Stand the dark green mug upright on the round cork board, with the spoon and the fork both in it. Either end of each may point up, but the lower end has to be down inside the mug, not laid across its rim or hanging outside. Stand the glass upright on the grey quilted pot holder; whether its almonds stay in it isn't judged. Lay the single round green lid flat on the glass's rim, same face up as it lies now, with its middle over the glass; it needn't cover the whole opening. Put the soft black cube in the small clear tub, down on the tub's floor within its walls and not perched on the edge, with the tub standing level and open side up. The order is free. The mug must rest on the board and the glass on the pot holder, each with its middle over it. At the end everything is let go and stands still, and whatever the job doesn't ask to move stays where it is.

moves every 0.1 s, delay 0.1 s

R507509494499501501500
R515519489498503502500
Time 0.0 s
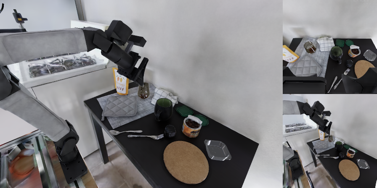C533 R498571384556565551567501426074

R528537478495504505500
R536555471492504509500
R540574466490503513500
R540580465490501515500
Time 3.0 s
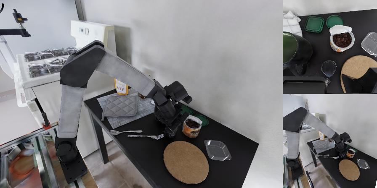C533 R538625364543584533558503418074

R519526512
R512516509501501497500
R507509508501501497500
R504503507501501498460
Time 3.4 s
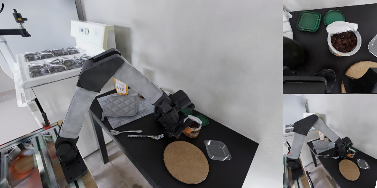C533 R543634366543584533558503418074

R500502506501501499460
R498503505500501500460
R497504505500501501460
R496504505500501501460
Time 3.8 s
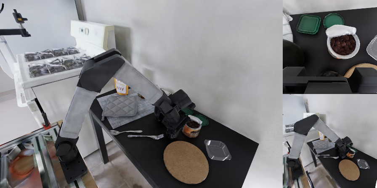C533 R544633366545583534558502418040

R496504505500501501460
R496504504
R498492504500501499490
R499480502501501496490
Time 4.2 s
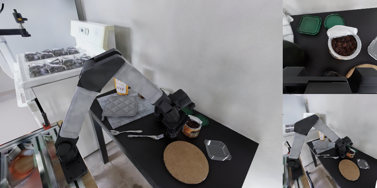C533 R544633367545582534558502418040

R504462496501503496490
R508444491501505496490
R523430477501514495490
R538422463501522494490
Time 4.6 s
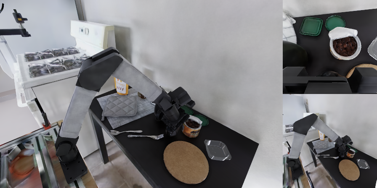C533 R544629369545582535557504418040

R551433450501528495490
R553450438500531498490
R552482439499529502490
R548513445498525507490
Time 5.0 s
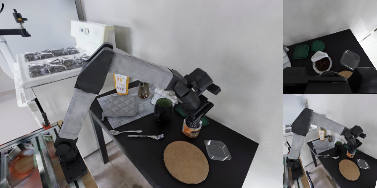C533 R566605358563573526536502407040

R536535455498520511490
R530539462498517510490
R520531469498513508490
R516522474498511505490
